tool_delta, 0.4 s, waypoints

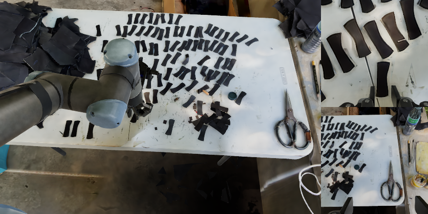R 373 340 210, 3 87 49, 100 0 -6, 88. L -89 726 322, 0 100 -5, 96 -1 -29, 27. Camera 753, 0 90 44, 100 0 0

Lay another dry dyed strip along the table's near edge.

L511499512500501501499
